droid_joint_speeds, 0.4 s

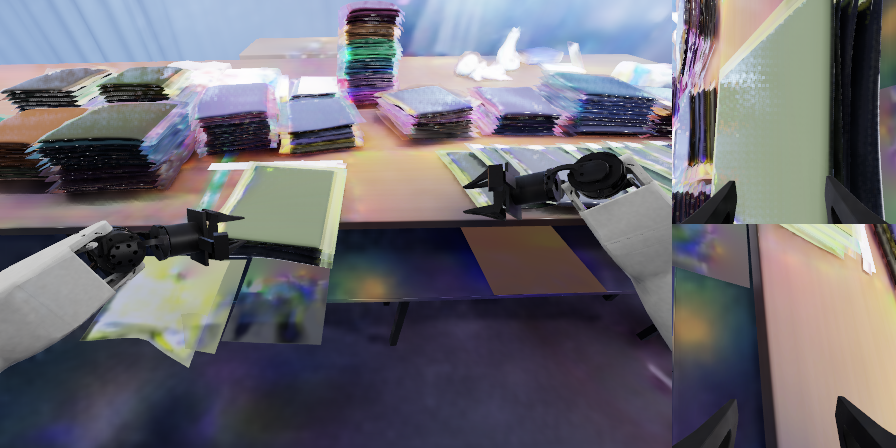R joints -27 -46 14 104 3 -14 67, 643 -237 134, 49 64 -59, 82 -11 57, 54. L joints 13 74 -21 -116 1 -5 29, 577 269 109, 64 -63 -44, -53 4 -84, 49. Torso joints -374. Base. Head 0 44. Camera 158 56 513, 73 1 -68, 0 -100 -2

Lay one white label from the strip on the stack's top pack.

[-0.25, 0.18, 0.20, -0.16, 0.02, -0.22, 0.13, 0.40, -0.27, 0.38, 0.16, -0.07, 0.15, -0.06, -0.37, 0.45, 0.000, 0.000, 0.000, 0.007, 0.00, 0.00]
